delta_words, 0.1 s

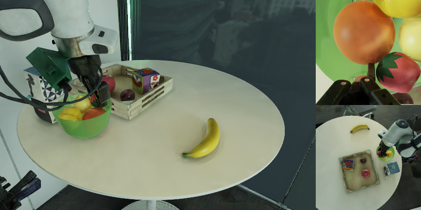R -164 281 532, 6 94 34, -69 -21 70, 58. Camera 368, 2 49 87, 100 -3 0

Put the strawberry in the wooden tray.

R right 2 down 1 tipaway 0 close 40
